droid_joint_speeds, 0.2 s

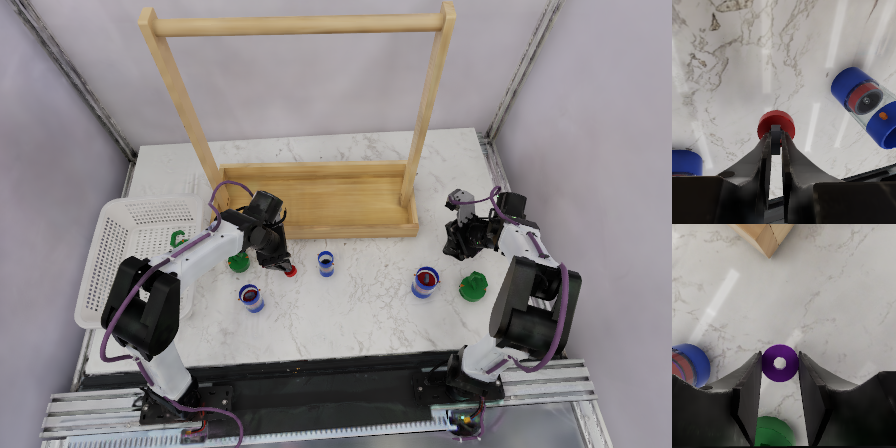R joints -23 94 55 -32 -37 -49, 331 -347 63, 48 47 -74, 59 -80 -12, 30. L joints -30 106 73 -39 8 -37, 306 78 62, 20 -28 -94, 7 -95 30, 7. Camera -105 -36 965, 50 -2 -87, -6 -100 -1

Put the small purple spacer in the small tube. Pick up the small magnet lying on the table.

[0.74, -0.45, -0.10, -0.08, 0.17, 0.40, 1.00, 0.00, 0.00, 0.00, 0.00, -0.02, -0.04, 1.00]
